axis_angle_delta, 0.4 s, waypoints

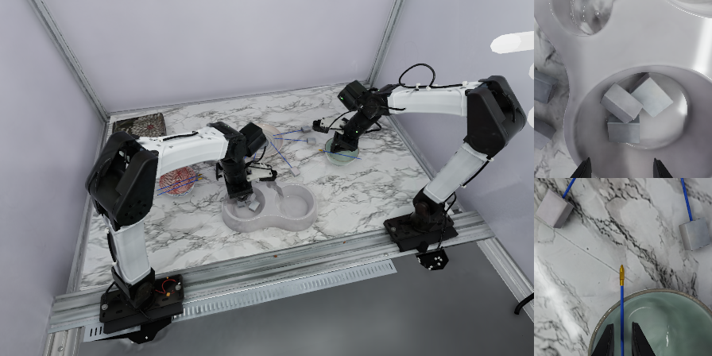R 292 -236 87, 22 31 -92, 85 -53 2, 13. L 211 97 75, 7 -7 -99, -100 0 -7, 44. Camera -263 151 768, 58 -16 -80, -27 -96 0

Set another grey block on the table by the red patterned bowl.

right position: 0.0 0.0 0.0; gripper: 1.3
left position: 0.1 0.0 -3.6; rotation: 0.79 0.59 0.16 5.7; gripper: 4.4
